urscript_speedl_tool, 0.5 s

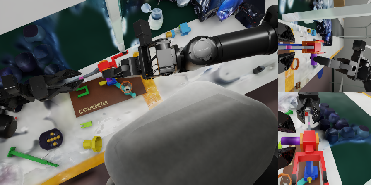R -115 649 194, -73 68 1, 66 71 25, 30. L -223 664 193, 92 18 36, 36 0 -93, 22. Camera 873, 0 98 20, 100 0 0

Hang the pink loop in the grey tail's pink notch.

speedl(in_tool([0.000, 0.000, 0.000, 0.00, 0.00, 0.00]), a=5) # right
rq_move(170) # right
speedl(in_tool([0.000, 0.001, -0.014, 0.00, 0.00, 0.00]), a=5) # left
rq_move(190) # left
